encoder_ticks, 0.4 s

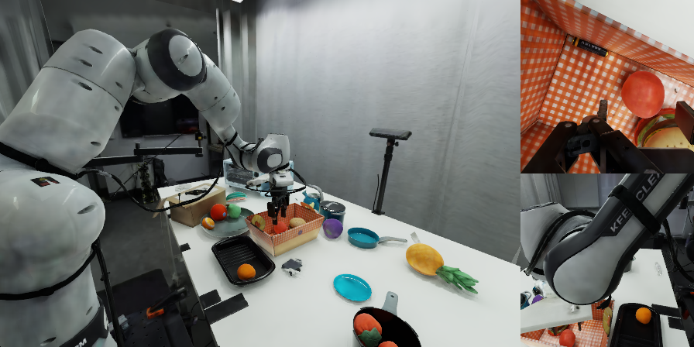R joints 30 35 -15 -105 14 141 78, 630 179 78, 3 1 -100, 94 34 3, 67. Camera 107 -411 486, 57 78 -26, 80 -60 -3
2387,2447,1878,854,2203,3648,2937,67

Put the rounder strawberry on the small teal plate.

2367,2497,1899,882,2230,3671,2923,67
